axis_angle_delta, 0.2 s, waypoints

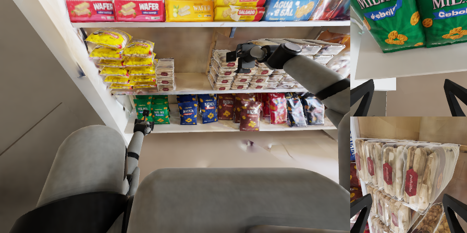R 679 -278 208, 80 9 -59, 59 7 81, 89. L 590 290 -206, 73 15 -66, -2 -97 -24, 89. Base. Camera 63 59 415, 70 0 -72, 0 -100 0

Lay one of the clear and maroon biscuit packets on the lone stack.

right position: 2.4 -0.5 -0.1; rotation: -0.02 1.00 -0.09 1.0
left position: 0.0 0.0 0.0; rotation: 0.77 0.58 0.25 0.1
base: 0.0 0.0 0.0
